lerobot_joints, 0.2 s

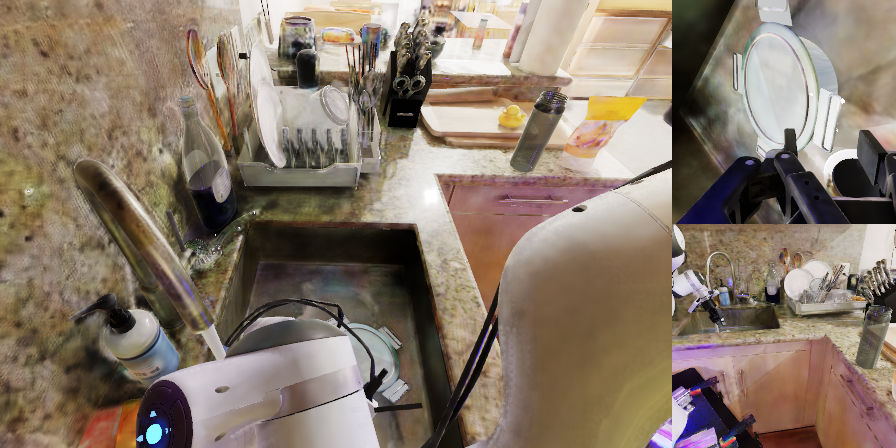R joints 62 57 -7 -71 -20 104 58, 433 488 109, 17 -54 -83, -8 83 -56, 49. Camera 247 611 669, 59 -43 -68, -58 -82 2
{"j1.pos": 62.4, "j2.pos": 56.8, "j3.pos": -6.8, "j4.pos": -71.1, "j5.pos": -20.4, "j6.pos": 103.6, "j7.pos": 58.1, "grip.pos": 55}

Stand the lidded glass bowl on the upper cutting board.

{"j1.pos": 62.5, "j2.pos": 59.5, "j3.pos": -6.7, "j4.pos": -69.0, "j5.pos": -19.7, "j6.pos": 102.9, "j7.pos": 59.1, "grip.pos": 55}
